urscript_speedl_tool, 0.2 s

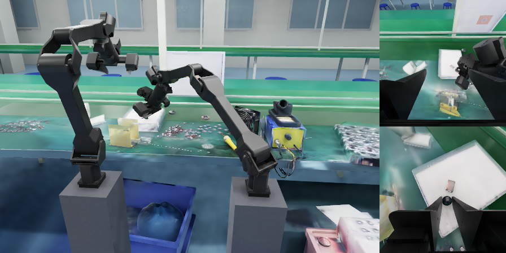R -197 403 1120, -49 80 34, 57 -1 82, 17. L -281 189 1033, 4 67 74, 100 1 -6, 86. Camera 462, 0 38 93, 100 0 0

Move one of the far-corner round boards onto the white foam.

speedl(in_tool([-0.007, 0.000, 0.009, 0.00, 0.00, 0.00]), a=5) # right
rq_move(216) # right
speedl(in_tool([0.000, 0.000, 0.000, 0.00, 0.00, 0.00]), a=5) # left
rq_move(0) # left
